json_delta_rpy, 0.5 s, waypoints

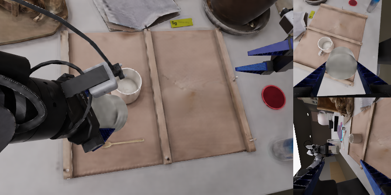R 384 -170 242, 13 95 -28, 8 -29 -95, 102. L 297 173 216, 17 -61 -78, -95 -32 5, 82. Camera 163 186 700, 30 -21 -93, -14 -97 18

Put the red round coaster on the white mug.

{"right": {"position": {"x": -1.5, "y": -62.2, "z": -26.6}, "rotation": {"roll": -14.0, "pitch": -5.4, "yaw": 2.8}, "grip": 1.00}, "left": {"position": {"x": -18.7, "y": 15.9, "z": -28.5}, "rotation": {"roll": 7.2, "pitch": -0.4, "yaw": 1.2}, "grip": 0.63}}
